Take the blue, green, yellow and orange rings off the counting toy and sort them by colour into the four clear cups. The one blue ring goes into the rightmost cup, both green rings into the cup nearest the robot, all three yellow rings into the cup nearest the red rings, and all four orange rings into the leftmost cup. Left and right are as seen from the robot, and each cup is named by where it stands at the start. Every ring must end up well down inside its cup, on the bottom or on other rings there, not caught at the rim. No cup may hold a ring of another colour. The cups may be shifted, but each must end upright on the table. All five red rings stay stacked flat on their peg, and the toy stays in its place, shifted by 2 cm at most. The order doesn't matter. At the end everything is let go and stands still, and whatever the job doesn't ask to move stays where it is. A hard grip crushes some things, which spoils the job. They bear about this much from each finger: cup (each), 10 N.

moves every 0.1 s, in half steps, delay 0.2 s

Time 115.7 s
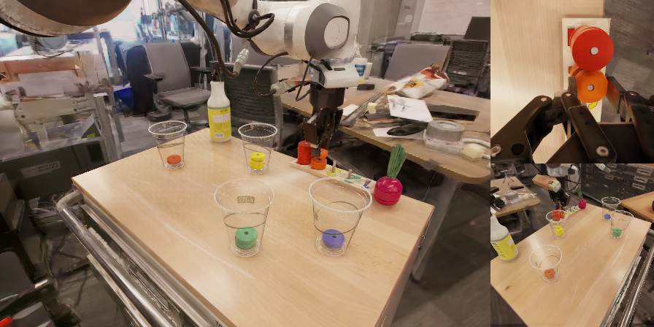C528 R545574404499600500570500572036e458487322

R465372491
R437382493
R412406494
R394436491
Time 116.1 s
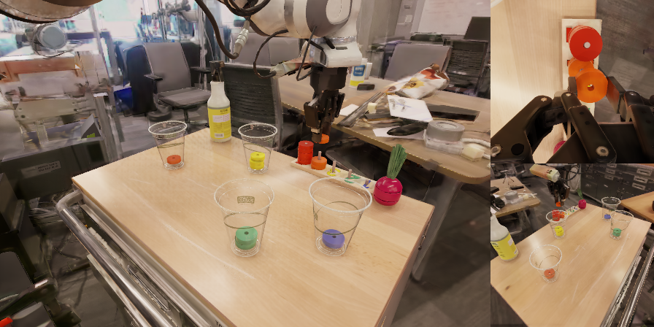C528 R542559406500600502569499572036e455481321

R409466483
R408484480
R408494478
R401498480
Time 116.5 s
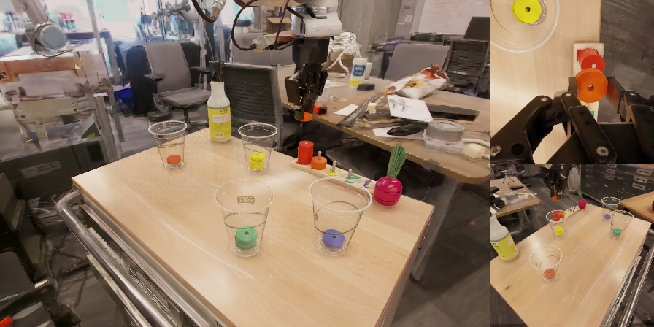C528 R530553408497600501569501572036e449471320

R416498480497502495490
R410494481498502493490
R405494481500502494490
R396494483500500494490
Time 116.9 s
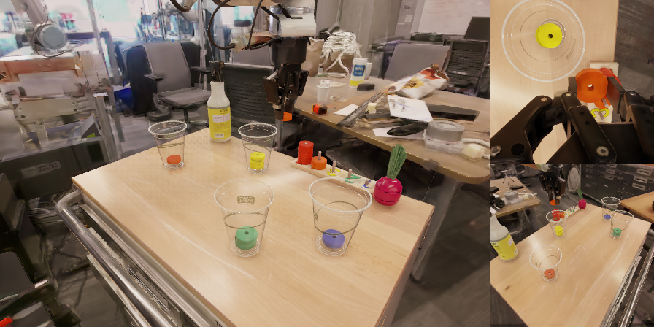C528 R519554409497600500570502572036e444464319

R414494480500500494490
R412492481500500494490
R407492482502500494490
R398494483502500494490
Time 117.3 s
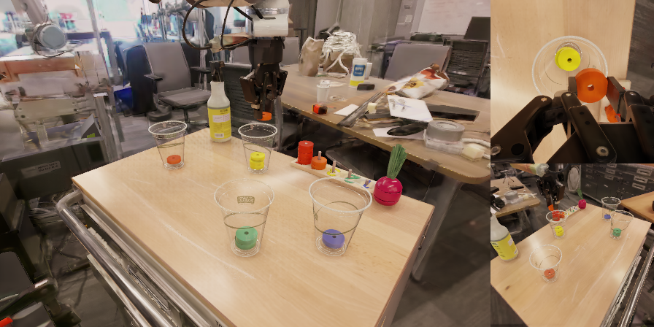C528 R506554410497600499570503572036e437458318

R415494482502500494490
R410494485502500494490
R408494486502500494490
R399494488502500494490
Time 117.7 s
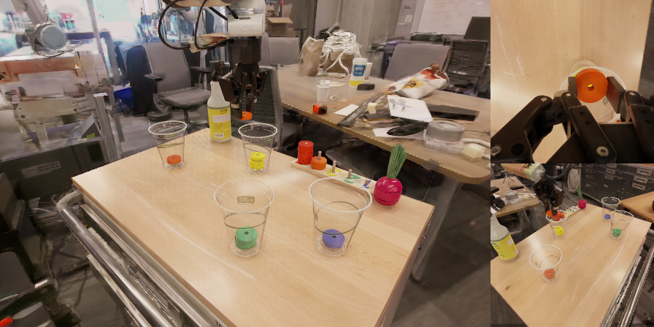C528 R494554412497600499570503571036e432453316

R417494485502500494490
R412494486502500492490
R410494485504500493490
R399494488504500493490
